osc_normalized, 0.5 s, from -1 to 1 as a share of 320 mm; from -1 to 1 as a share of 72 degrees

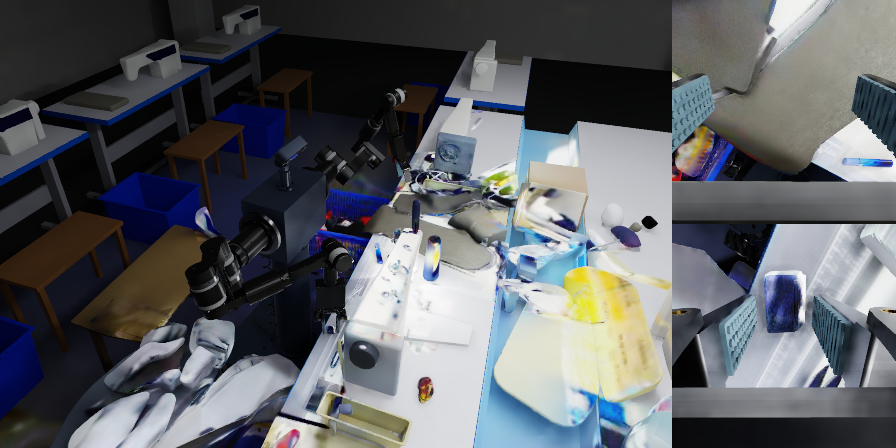R 377 -276 19, 0 0 -100, 84 55 0, 39. L 343 496 202, 30 0 -95, 62 -76 20, 84. Base. Camera 943 -1360 1285, -37 74 -56, 89 45 0

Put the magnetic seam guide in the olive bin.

[0.000, 0.002, -0.014, 0.000, 0.000, 0.007, 0.04, 0.000, 0.000, 0.000, 0.000, 0.000, 0.000, -1.00, 0.000, 0.000, 0.000]
